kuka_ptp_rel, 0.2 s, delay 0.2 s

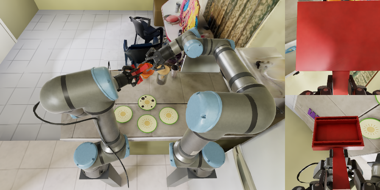R joints 87 -88 99 -84 -38 30, 465 12 346, -13 78 -61, -70 -51 -50, 46. L joints -73 -101 -145 48 23 -133, 468 52 300, 64 -76 -14, 71 51 50, 25. Camera -191 47 997, 57 -2 -82, -1 -100 1

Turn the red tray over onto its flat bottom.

R: PTP_REL {A1 0.20, A2 0.08, A3 0.14, A4 -0.46, A5 0.05, A6 0.31}
R: GRIP(46.4)
L: GRIP(0.1)
